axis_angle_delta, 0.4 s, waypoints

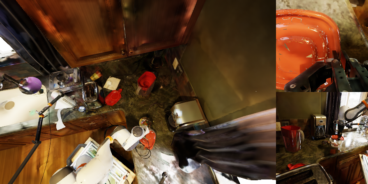R 386 -130 122, 4 1 -100, -27 96 0, 9. Camera 291 -193 1324, 34 23 -91, 57 -82 0

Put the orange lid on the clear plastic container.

position: 1.1 0.5 0.0; rotation: -0.06 0.11 -0.99 1.3; gripper: 0.0
